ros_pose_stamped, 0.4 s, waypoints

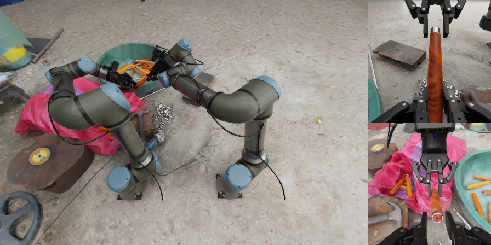R 563 178 348, -1 77 -64, 100 1 -1, 32. L 565 273 284, 0 -84 -55, -100 0 0, 25. Camera -199 -45 1006, 55 1 -84, -1 -100 -2
right_pose: {position: {x: 0.5634, y: 0.1775, z: 0.3476}, orientation: {x: -0.639, y: -0.642, z: -0.297, w: 0.302}}
right_gripper: {position: 0.0320}
left_pose: {position: {x: 0.5646, y: 0.2734, z: 0.2841}, orientation: {x: 0.624, y: -0.619, z: 0.336, w: 0.338}}
left_gripper: {position: 0.0247}

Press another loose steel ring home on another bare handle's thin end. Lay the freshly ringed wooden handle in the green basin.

right_pose: {position: {x: 0.5627, y: 0.1075, z: 0.3876}, orientation: {x: -0.640, y: -0.638, z: -0.300, w: 0.305}}
right_gripper: {position: 0.0324}
left_pose: {position: {x: 0.5949, y: 0.3031, z: 0.2841}, orientation: {x: 0.649, y: -0.644, z: 0.297, w: 0.276}}
left_gripper: {position: 0.0003}
